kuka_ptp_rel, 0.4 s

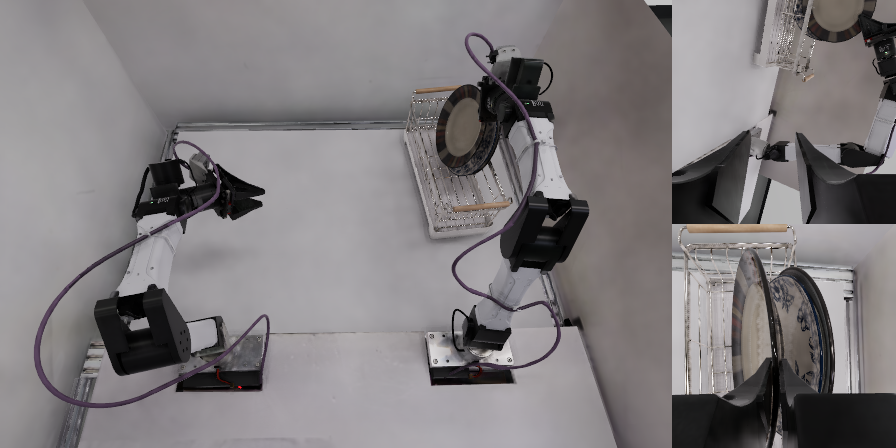R joints -7 108 108 -31 -4 -9, 540 -362 303, 84 -3 -54, 3 -99 10, 6. L joints 9 72 54 -25 57 -52, 305 203 267, 53 -76 -38, 24 -30 92, 36. Camera -164 30 976, 48 -1 -87, -2 -100 0

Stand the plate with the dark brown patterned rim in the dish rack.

R: PTP_REL {A1 0.04, A2 0.30, A3 0.49, A4 -0.50, A5 0.15, A6 -0.12}
R: GRIP(0.0)
L: GRIP(35.9)
